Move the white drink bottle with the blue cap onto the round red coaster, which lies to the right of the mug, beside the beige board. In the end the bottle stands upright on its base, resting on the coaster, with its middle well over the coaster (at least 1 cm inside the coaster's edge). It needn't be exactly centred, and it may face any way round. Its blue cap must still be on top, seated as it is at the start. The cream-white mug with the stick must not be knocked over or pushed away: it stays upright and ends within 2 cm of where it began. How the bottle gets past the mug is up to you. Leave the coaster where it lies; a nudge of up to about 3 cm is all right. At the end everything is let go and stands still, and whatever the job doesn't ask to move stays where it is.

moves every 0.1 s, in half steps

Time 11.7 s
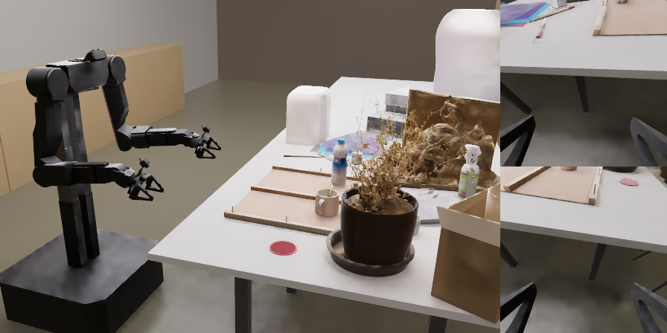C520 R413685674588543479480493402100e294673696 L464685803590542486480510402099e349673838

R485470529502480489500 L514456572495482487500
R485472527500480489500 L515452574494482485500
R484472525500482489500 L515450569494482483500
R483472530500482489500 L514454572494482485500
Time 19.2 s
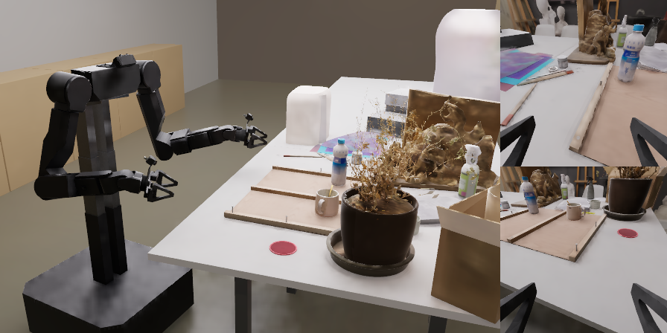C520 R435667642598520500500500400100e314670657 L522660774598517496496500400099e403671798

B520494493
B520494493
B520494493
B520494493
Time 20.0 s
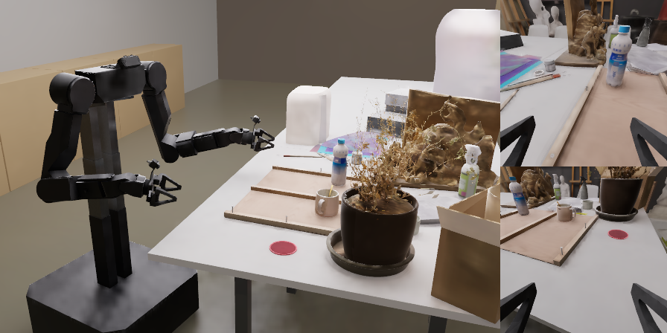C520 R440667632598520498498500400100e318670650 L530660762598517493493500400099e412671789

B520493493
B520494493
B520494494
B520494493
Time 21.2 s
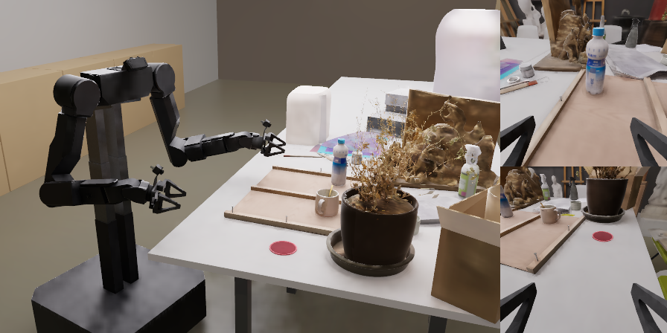C520 R445667618598520494494500400100e325670641 L541660743598517489489500401099e424671775

B520494493
B520494493
B520494493
B520494493
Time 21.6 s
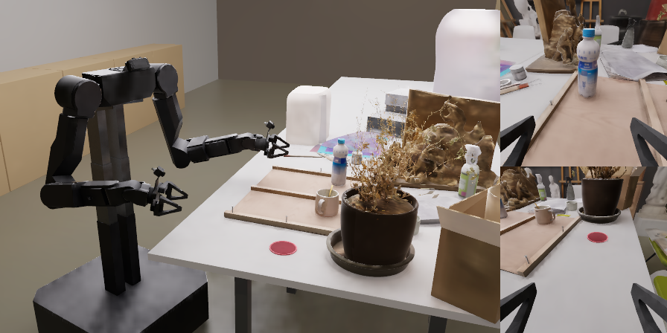C520 R447667613598520492492500400100e327670637 L544660737598517488488500401099e428671771

B520494493
B520494493
B520494494
B520494494
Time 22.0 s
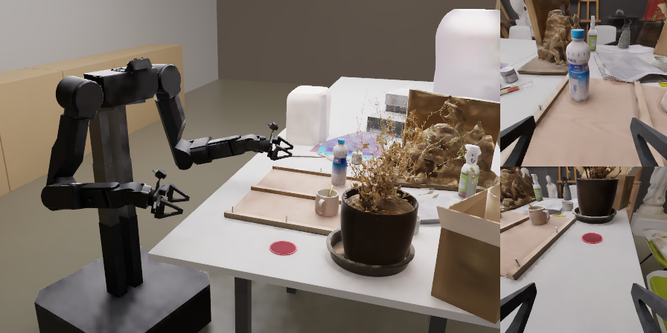C520 R449667608597520491491500400099e329670634 L548660731598517486486500401099e432671766

B520494493
B520494493
B520494493
B520493493
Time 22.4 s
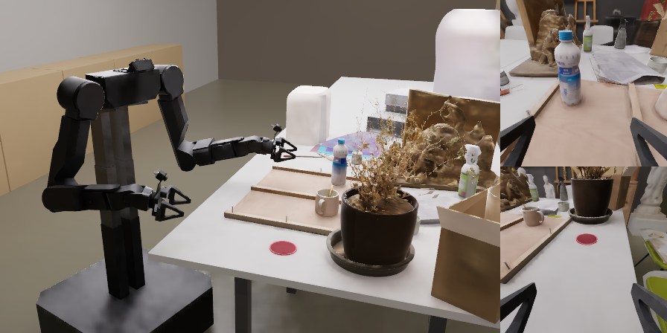C520 R450667603597520490490500401099e331670631 L551660724597517485485500401099e435671761

B515495495
B510496497
B506498499
hold
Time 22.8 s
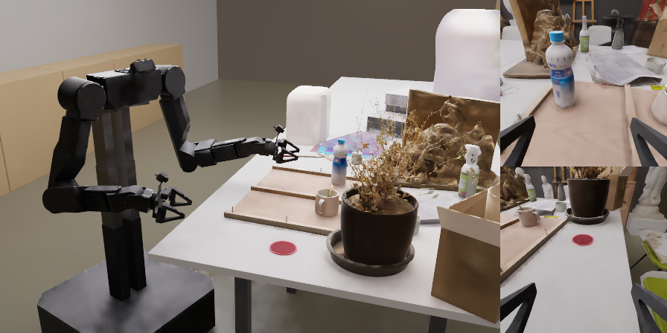C520 R451667600597520489489500401099e332670629 L553660721597517484484500401099e438671758

hold
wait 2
L523508508
L547516513500496500500
L570526521500490503500
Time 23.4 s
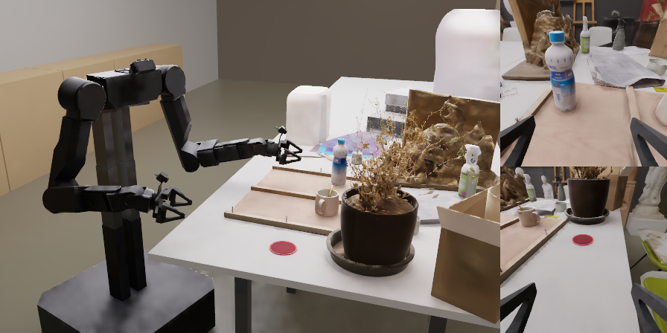C520 R451667600597520489489500401099e332670629 L557662721598516486485501401099e441670757

L576526526500488503500
L575530527500488503500
L575532527501488504500
L571528525501488504500
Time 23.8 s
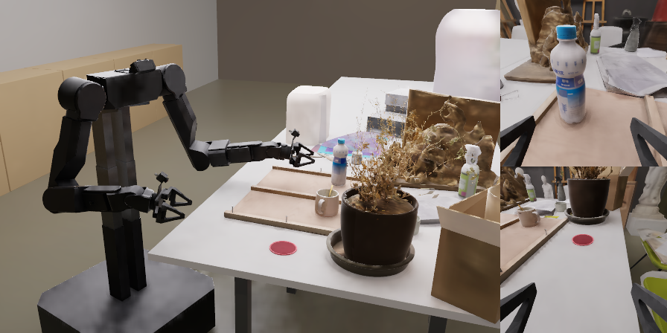C520 R451667600597520489489500401099e332670629 L571665725598516492492500400099e451668754

L561522522500490503500
L547520517500492503500
L529518513501494504500
L526512508
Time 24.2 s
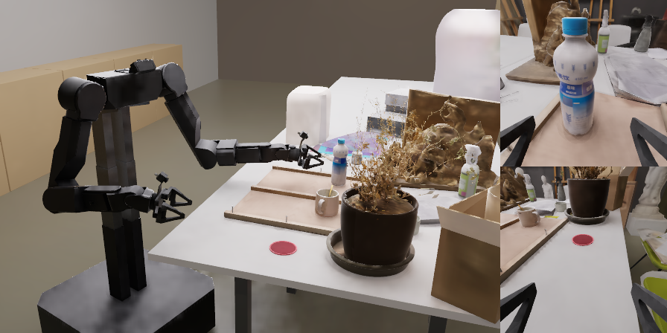C520 R451667600597520489489500401099e332670629 L579668727598518497497499400099e458665751

L526504508501496502500
L529500509
L525500507
L521504505
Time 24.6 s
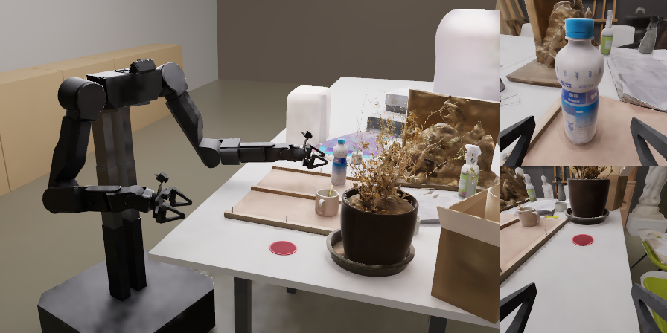C520 R451667600597520489489500401099e332670629 L583668728598517499499499400099e462663750

L518506504501498502500
L520504503
L520502500
L514500502
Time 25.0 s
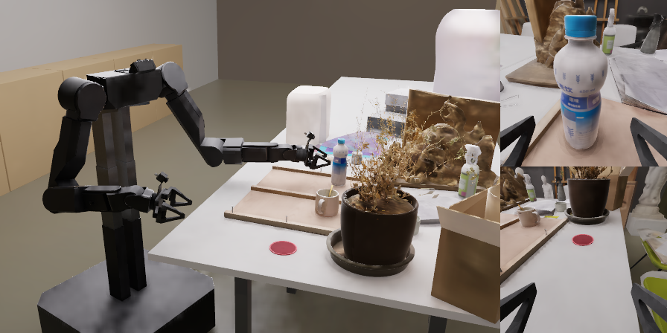C520 R451667600597520489489500401099e332670629 L586668728598518500500499400099e464662749

L507500502
hold
hold
hold
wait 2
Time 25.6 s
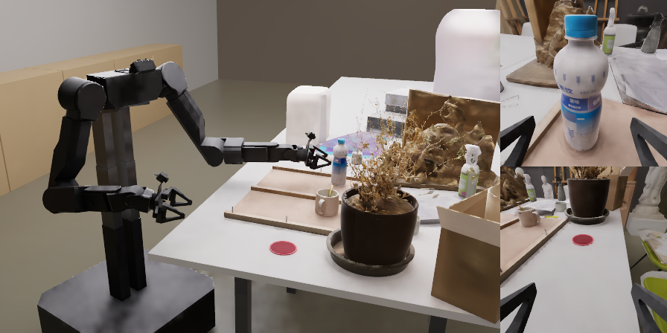C520 R451667600597520489489500401099e332670629 L586669728598518500500500400099e465662749

hold
hold
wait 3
L520502500
L538500502499498498500
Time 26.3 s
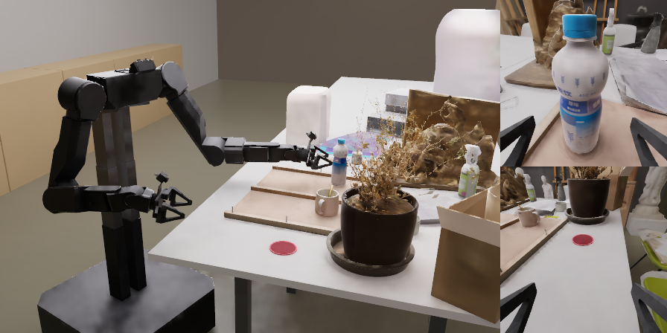C520 R451667600597520489489500401099e332670629 L588668728598517500500500400099e467660749

L548500505
L542504504
L532514504
L524514502
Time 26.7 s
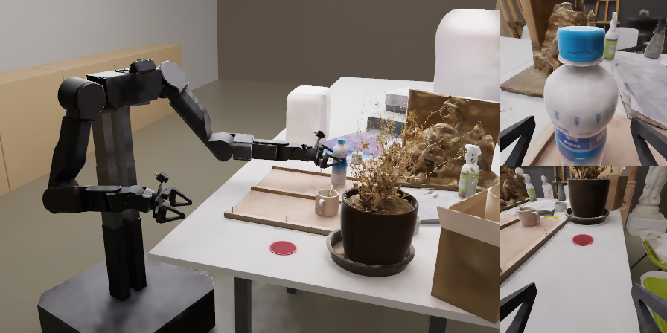C520 R451667600597520489489500401099e332670629 L597667728599517500500499400099e474655747

L520510500
L518506501
L516504501
L508506501
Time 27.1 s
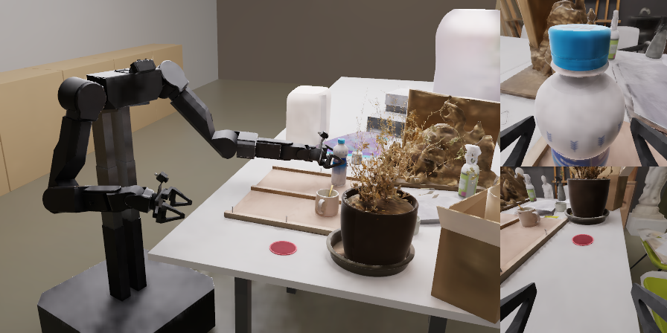C520 R451667600597520489489500401099e332670629 L600668728599517500501499400099e478652746

L508506501
L512506499
L510502500
L506500501
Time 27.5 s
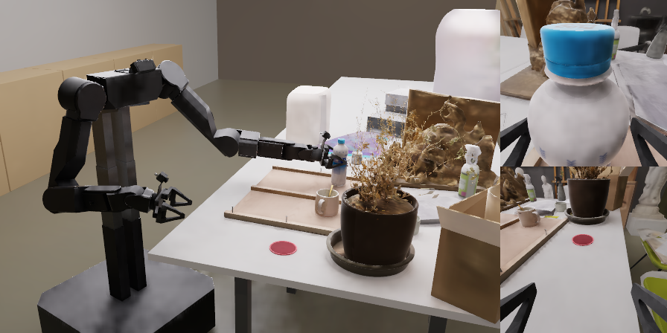C520 R451667600597520489489500401099e332670629 L602668728599517500501499400099e480650745

L503502500
L503504500502500499460
L502500499502500499460
L500502500500498500460
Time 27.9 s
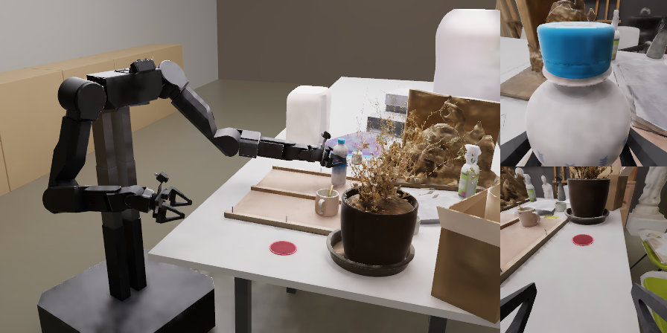C520 R451667600597520489489500401099e332670629 L602668728599517501501500400060e480650745

L498502501500498500460
L499502498500500500460
L499502498500500500460
L499502498500500500460
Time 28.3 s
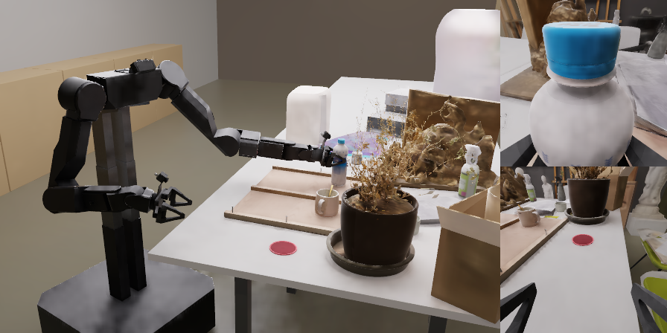C520 R451667600597520489489500401099e332670629 L602668729599517501501500400054e480650745

L499502498500500500460
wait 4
L500486500
L500470500
L498440497
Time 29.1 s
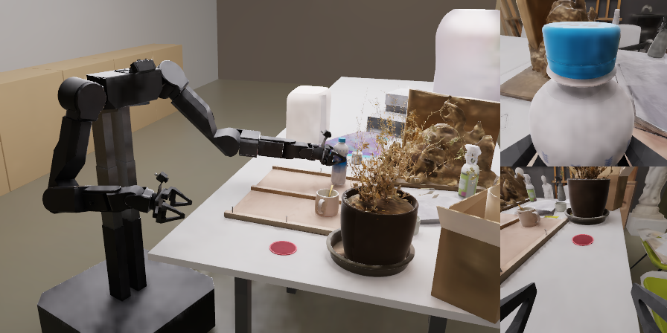C520 R451667600597520489489500401099e332670629 L602666728598519501501500400054e480650745

L497420492
L493410488501500494490
L491410482
L492440486500502493490
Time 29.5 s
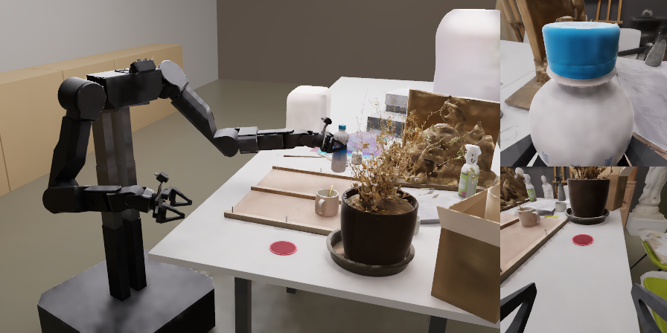C520 R451667600597520489489500401099e332670629 L601651727598518502502500400054e480650745

L495474489498502494490
L496502495
L496506495
L496506495
L496506495
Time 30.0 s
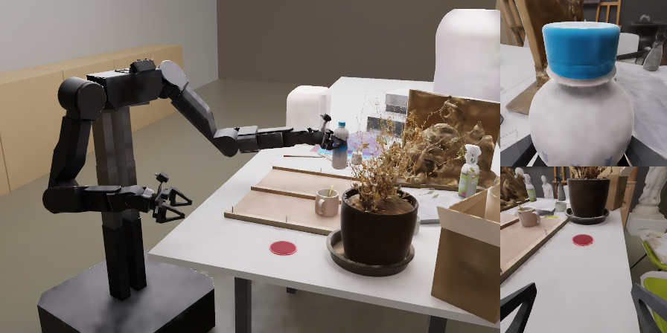C520 R451667600597520489489500401099e332670629 L601649727599517502502500400054e480650745

L496506495
L499502496
hold
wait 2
L481498484500504500490
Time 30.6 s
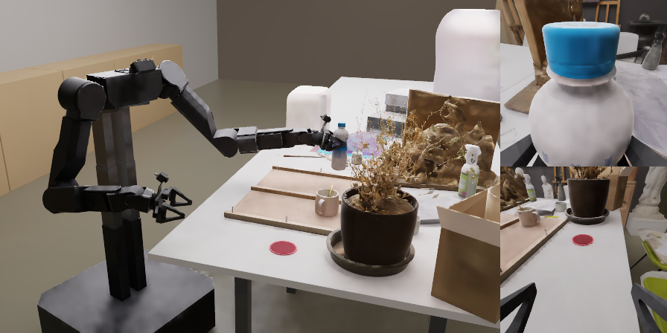C520 R451667600597520489489500401099e332670629 L601649726599517501501500400054e479651745

L462498471500506500490
L444498457502510499490
L436500450500514500490
L439492453500514497490
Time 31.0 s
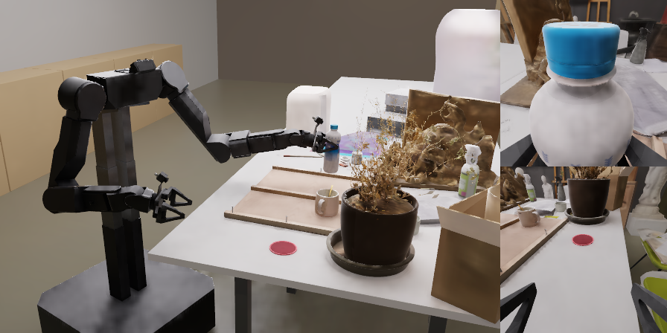C520 R451667600597520489489500401099e332670629 L590650719598518495495500400054e472657746

L440488455499512496490
L440490452500514497490
L435492448500516497490
L458494466500510497490
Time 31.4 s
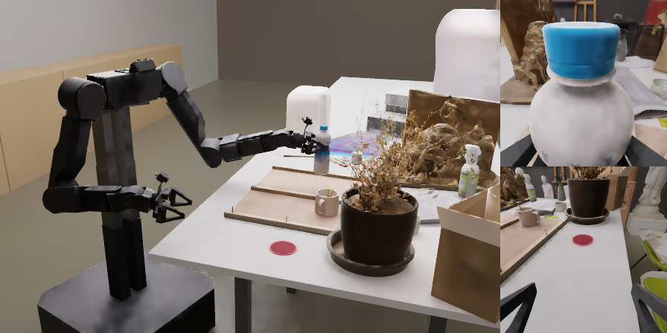C520 R451667600597520489489500401099e332670629 L579649711598517486486500401054e464662747

L458494469500512497490
L449496461500516500490
L436496453502518499490
L457502465500512500490
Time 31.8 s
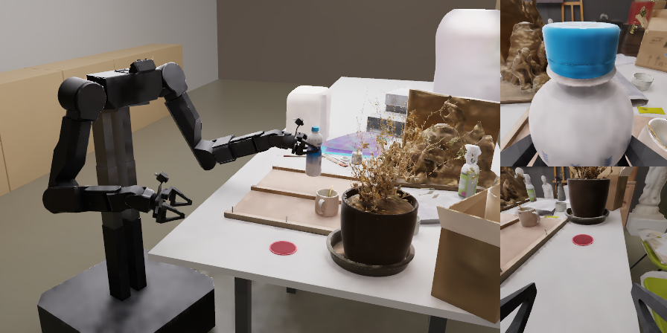C520 R451667600597520489489500401099e332670629 L570649704596517477477500403054e458665748

L457498465500512500490
L448496463500516500490
L435496451500520497490
L455504466500512500490
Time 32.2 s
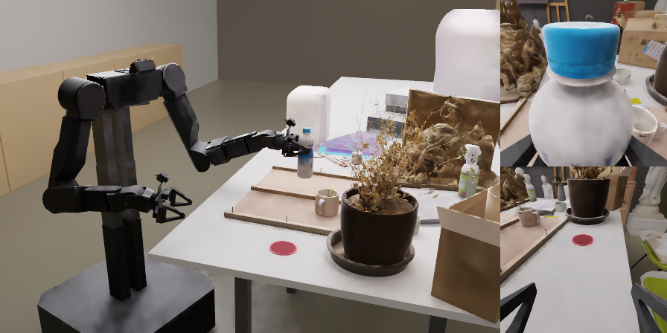C520 R452667600597520489489500401099e332670629 L560648697593517468467500406054e453668749

L460500465500514500490
L452496458500518500490
L439498451502520499490
L458504466500514500490
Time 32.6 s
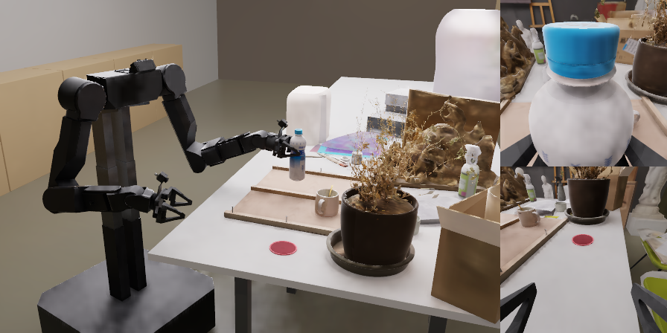C520 R452667600597520489489500401099e332670629 L551648689589517457457500410054e450669750

L462502458500514500490
L459498451502516499490
L448500436500522500490
L464504457501516502490
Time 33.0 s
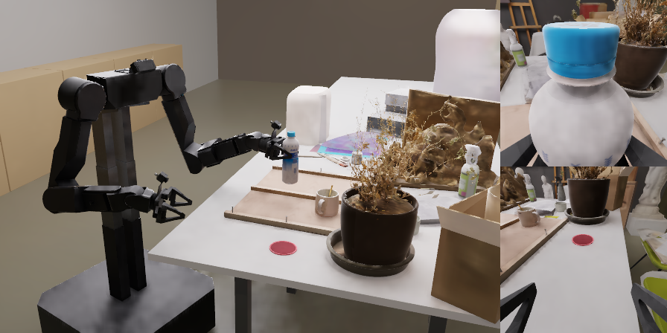C520 R452667600597520489489500401099e332670629 L544647679583516447446500416054e448670749

L474504457501514502490
L474502445500516500490
L467502428500522500490
L479500448500514500490
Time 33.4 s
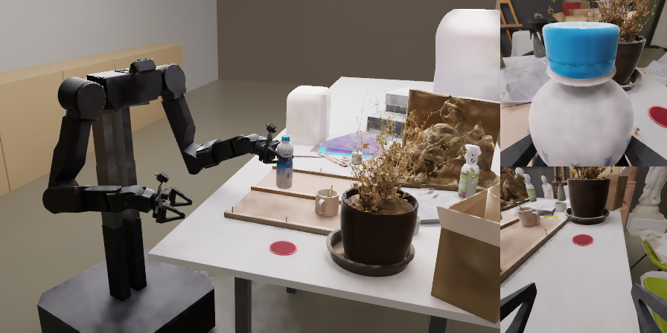C520 R452667600597520489489500401099e332670629 L537648669576517438437500422054e448670747

L491496450500512500490
L492500439500516500490
L485502419500522500490
L493504446501514502490
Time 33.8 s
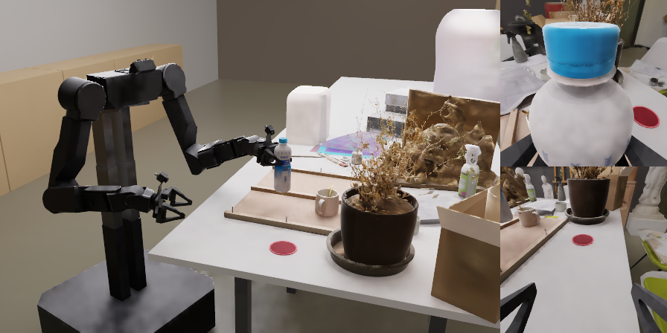C520 R451667600597520489489500401099e332670629 L535647658569516430429501430054e452669743

L497506448501512502490
L498504437501514502490
L494504418501520502490
L497500442498514501490
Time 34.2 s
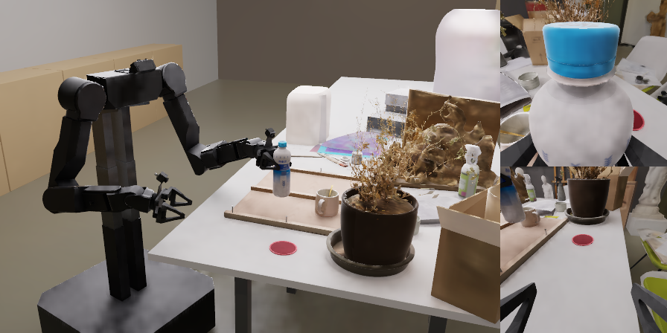C520 R451667600597520489489500401099e332670629 L533647646561517423422501438054e456668738

L499506448501510502490
L497510438501514502490
L493504416501518502490
L500500443501510502490
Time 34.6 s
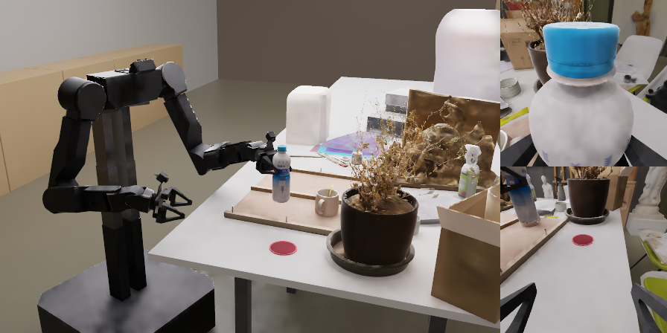C520 R451667600597520489489500401099e332670629 L531647635554517417416500445054e461665732

L501504447501510502490
L497508438501514502490
L495506419501516502490
L496502441501510502490
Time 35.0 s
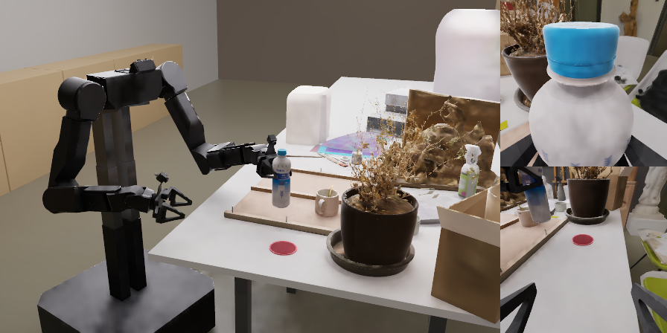C520 R451667600597520489489500401099e332670629 L530647623546516413412500453054e465662725

L497506445503508500490
L498510440503510500490
L495508419503512500490
L497502442503508500490
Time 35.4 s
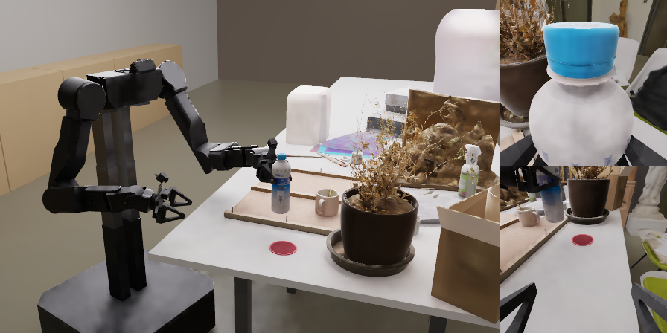C520 R451667600597520489489500401099e332670629 L529647611540516410409499459054e468659717

L498510447503506500490
L501518440503504500490
L496520421506506501490
L492508442503506500490
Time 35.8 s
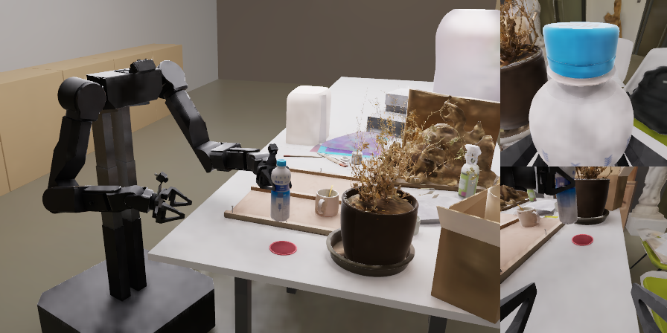C520 R451667600597520489489500401099e332670629 L527648599536516408407499463054e471655709

L498530457
L503558463
L503576460508498501490
L495566466507500502490
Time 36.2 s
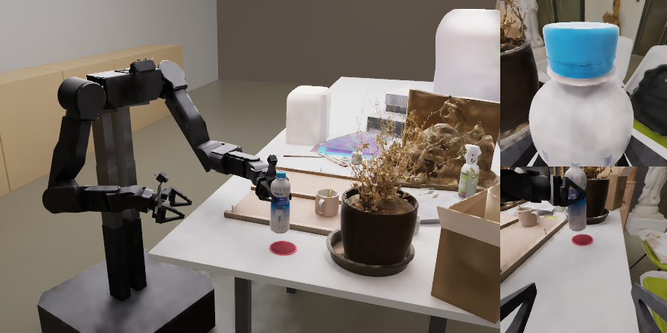C520 R451667600597520489489500401099e332670629 L527656592536516408407499463054e471652704

L497552480
L505544494
L506538498e514488499
L504528495e514488499
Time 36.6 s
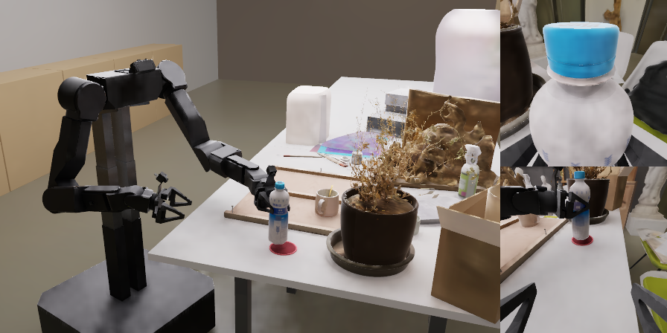C520 R451667600597520489489500401099e332670629 L525664590536517408407498463054e471651702

L505520496
L515518507
L515520507
L512520506
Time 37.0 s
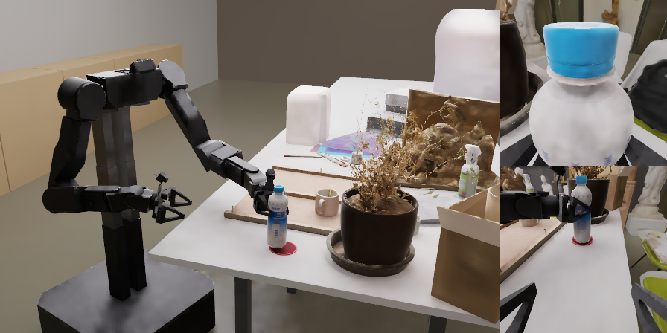C520 R451667600597520489489500401099e332670629 L525666589536516408407498463054e472651702

L512522506505500496490
L511516504
L511512504
L511508504
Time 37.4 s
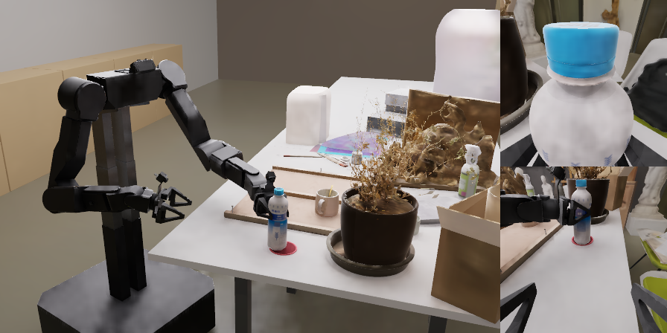C520 R451667600597520489489500401099e332670629 L525668589536516408407498464054e472650701

L509508506
L509508506
L509508506
L509506506
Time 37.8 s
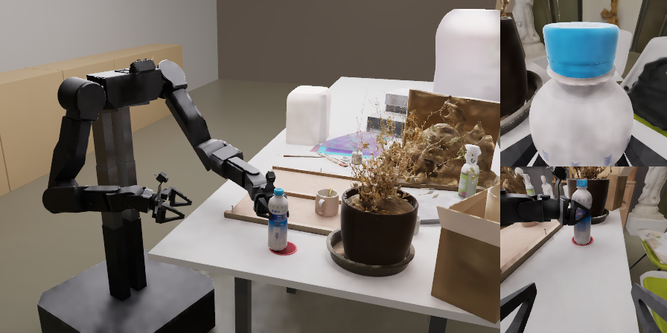C520 R451667600597520489489500401099e332670629 L525668589535517408407499464054e472650701

L508508507
L506506508
L505506506
L502504503
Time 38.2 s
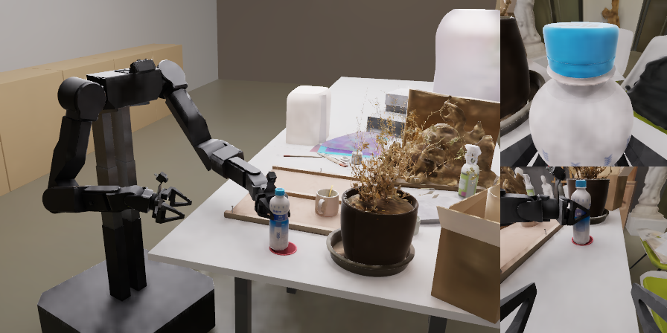C520 R451667600597520489489500401099e332670629 L526668590536517408407500464054e473650701

hold
hold
L500502503500500500540
L500502503500500500540
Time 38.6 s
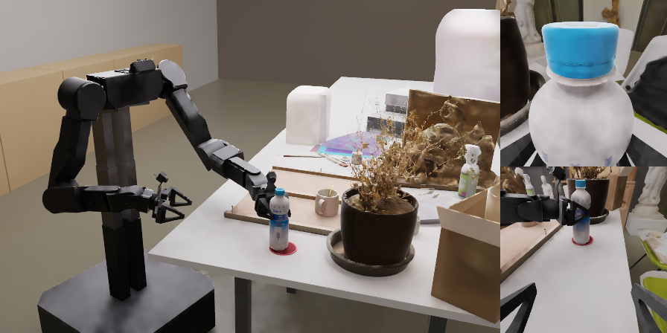C520 R451667600597520489489500401099e332670629 L527669590536517408407500463067e473650702

L500500503500500500540
L493498498498500501523
L484494512498502501508
L477494527
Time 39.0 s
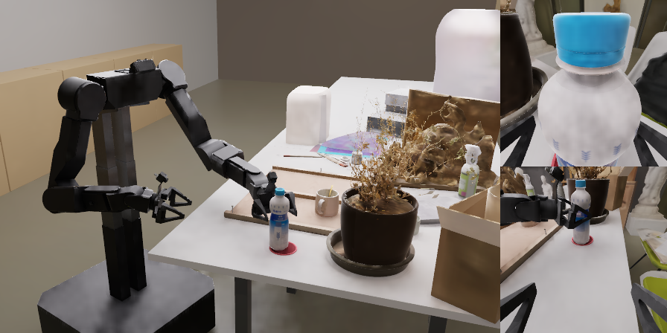C520 R451667600597520489489500401099e332670629 L526670592536519409407501463098e472651704

L472484550
L469472563493500500500
L476464542492500499500
L477442539492500499500
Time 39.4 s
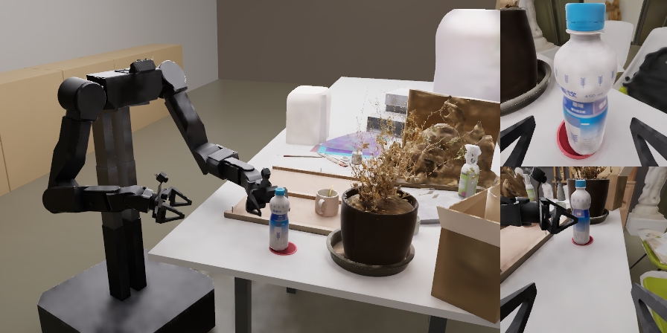C520 R451667600597520489489500401099e332670629 L522670603536522409407501463099e467659715

L474424546492500499500
L476406552488500497500
L480420547492500499500e492514546
L487440522490500497500e499504523
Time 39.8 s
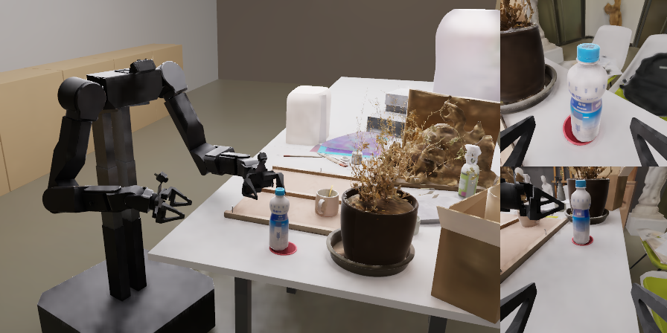C520 R451667600597520489489500401099e332670629 L519658612537520409407500462099e465662723

L491462504494502495500
L487490492
L487494492
L490492493
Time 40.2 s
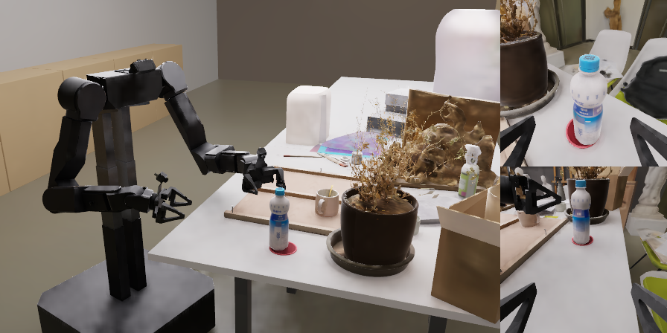C520 R451667600597520489489500401099e332670629 L519656613537518409407501462099e466662724

L491492494
L491494494
L492494496
L493496498
L496498498
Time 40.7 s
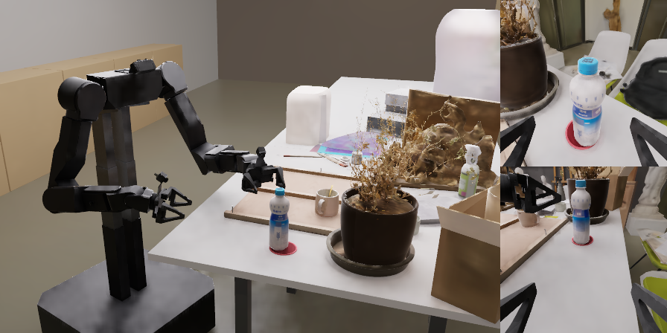C520 R451667600597520489489500401099e332670629 L519655613537518409407501462099e466662724

L496502498
hold
L496502498
hold
hold
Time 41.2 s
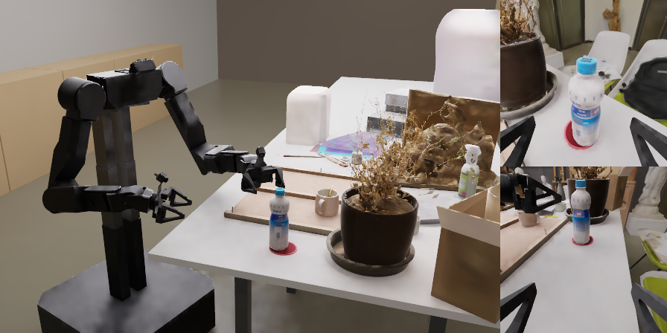C520 R451667600597520489489500401099e332670629 L518655612537518409407500463099e465662724

hold
hold
hold
hold
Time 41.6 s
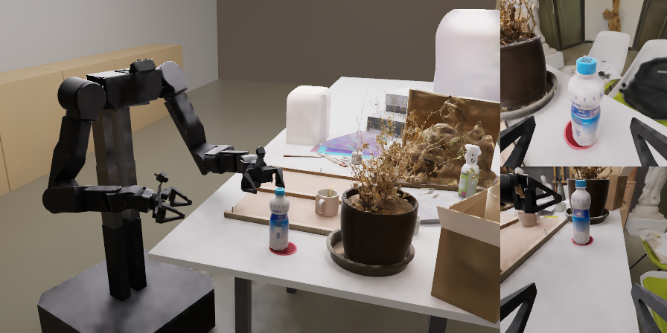C520 R451667600597520489489500401099e332670629 L518655612537518409407500463099e465662724

hold
hold
hold
hold
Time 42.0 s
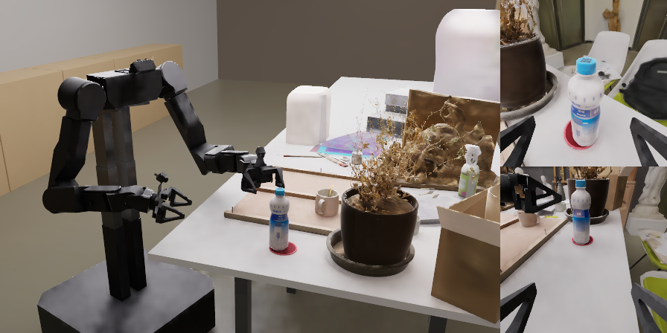C520 R451667600597520489489500401099e332670629 L518655612537518409407500463099e465662724

hold
hold
hold
hold
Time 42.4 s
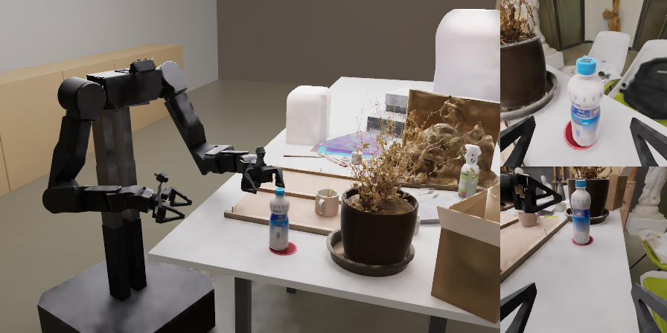C520 R451667600597520489489500401099e332670629 L518655612537518409407500463099e465662724

done
